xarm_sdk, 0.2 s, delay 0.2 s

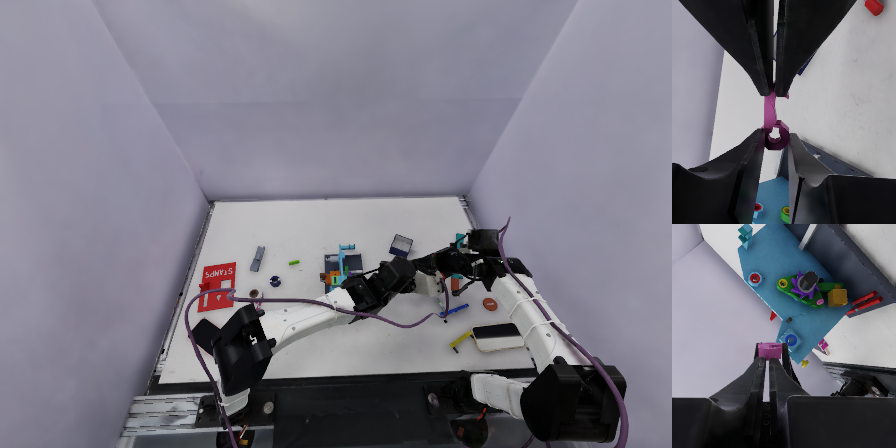R 315 -196 213, 51 57 -65, -71 -15 -69, 6. L 310 -148 205, 62 -61 -49, -70 -15 -70, 20. Camera -55 41 878, 62 -2 -79, -4 -100 0
right.set_servo_cartesian([314.7, -196.1, 213.2, -133.3, 18.9, -59.0])
right.set_gripper_position(52)
left.set_servo_cartesian([310.3, -147.7, 205.2, -124.7, -31.2, -114.6])
left.set_gripper_position(178)

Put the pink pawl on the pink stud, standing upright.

right.set_servo_cartesian([315.1, -195.2, 214.1, -132.5, 19.1, -58.7])
right.set_gripper_position(411)
left.set_servo_cartesian([310.1, -149.0, 207.1, -124.8, -31.6, -115.2])
left.set_gripper_position(74)
